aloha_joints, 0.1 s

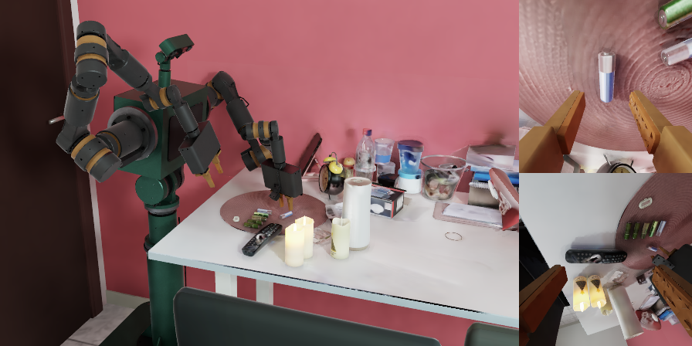R joints 58 64 135 135 93 -33 99, 275 -197 212, 29 28 -92, -4 96 29, 61. L joints -141 -120 154 -75 -24 127 40, 420 38 48, 9 19 -98, -90 44 1, 32. Camera 954 -1676 814, -32 88 -34, 94 34 0
[-2.460, -2.098, 2.689, -1.317, -0.427, 2.216, 0.691, 0.44, 1.008, 1.118, 2.362, 2.359, 1.629, -0.584, 1.732, 0.84]

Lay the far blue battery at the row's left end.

[-2.423, -2.105, 2.676, -1.308, -0.367, 2.211, 0.727, 0.44, 1.003, 1.125, 2.361, 2.356, 1.627, -0.577, 1.737, 0.84]
